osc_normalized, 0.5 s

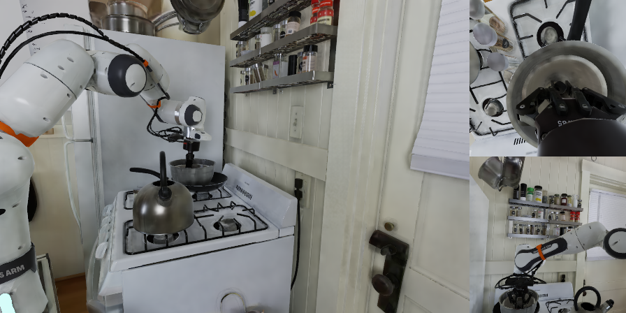R 624 341 96, -12 6 -99, 51 86 -1, 32. Camera 67 -654 390, 63 75 -18, 77 -64 2

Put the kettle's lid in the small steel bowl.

[-0.002, -0.003, -0.049, 0.000, 0.000, 0.000, 1.00]
